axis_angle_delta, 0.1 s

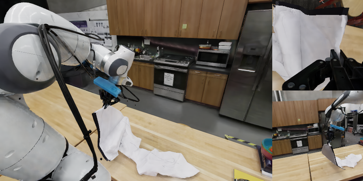R 357 194 322, -24 37 -90, -4 92 39, 9. Camera -125 -302 742, 77 46 -44, 50 -87 -4

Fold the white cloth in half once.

position: 1.8 -8.6 2.9; rotation: 0.98 -0.12 0.16 3.4; gripper: 0.0
